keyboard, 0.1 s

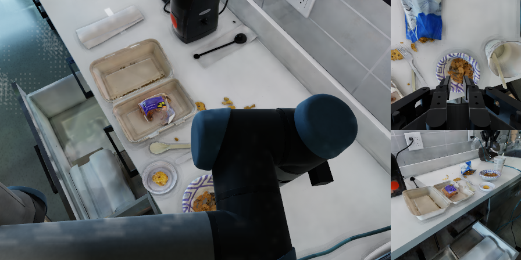R 115 606 191, -15 99 6, 13 8 -99, 21. Camera 815, 0 89 46, 100 0 0

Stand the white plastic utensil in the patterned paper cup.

> a1 f13 w10 q1 l2
